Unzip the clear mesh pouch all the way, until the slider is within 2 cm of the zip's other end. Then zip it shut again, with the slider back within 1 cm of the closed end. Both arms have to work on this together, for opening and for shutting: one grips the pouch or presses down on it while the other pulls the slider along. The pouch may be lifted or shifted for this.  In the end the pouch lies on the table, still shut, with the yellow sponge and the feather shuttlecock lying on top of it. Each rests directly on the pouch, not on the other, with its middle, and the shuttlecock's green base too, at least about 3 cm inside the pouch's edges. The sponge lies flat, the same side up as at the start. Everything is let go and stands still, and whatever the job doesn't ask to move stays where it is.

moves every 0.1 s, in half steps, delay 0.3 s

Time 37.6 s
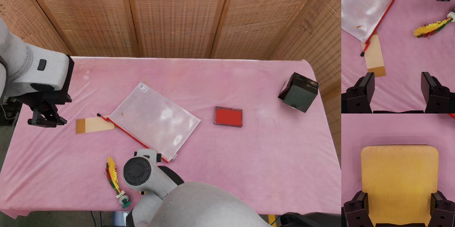C567 R482705267500600500600500494057e534551225 L435613301500600500500500400050e435543181

hold
R502476501
R502456501
R507420515
R513394528498502499490
R522400551498504499490
R526418567
R526444575497504501490
R525470582496504501490
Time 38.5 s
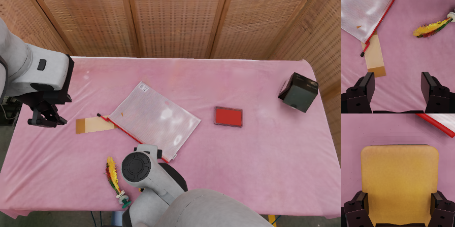C567 R483696270500600501600500492057e538548220 L435613301500600500500500400050e435543181

R525488588494504500490
R523496589493502502490
R519504592493502502490
R518510596493502502490
R516514595491504501490
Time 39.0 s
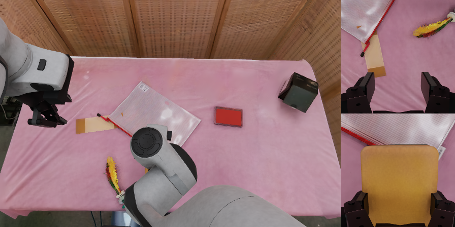C567 R490686284501600503599500487057e544545216 L435613301500600500500500400050e435543181

R515516597491504501490
R515518599491504501490
R515518599493502502490
R514522601493502502490
R516526602493502502490
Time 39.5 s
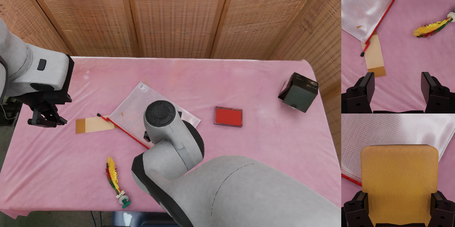C567 R497684300501600503598500482057e545547223 L435613301500600500500500400050e435543181

R517528600493502502490
R513546588493502502490
R505560572493500502490
R500566558493498502490
R495564547493498502490
